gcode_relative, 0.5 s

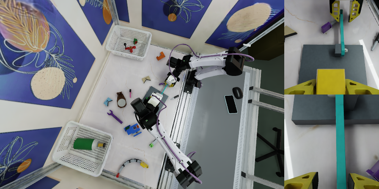R 177 -209 38, 18 65 -74, 96 -27 -1, 27. L 257 -28 178, -17 -73 -66, -97 23 0, 22. Camera 293 115 847, 8 -22 -97, -95 -31 -1

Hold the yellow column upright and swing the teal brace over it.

T1 G91 G1 X-0.2 Y0.3 Z-1.1 A0.0 B0.0 C0.0 S27.8
T2 G91 G1 X0.0 Y0.0 Z0.0 A0.0 B0.0 C0.0 S0.0
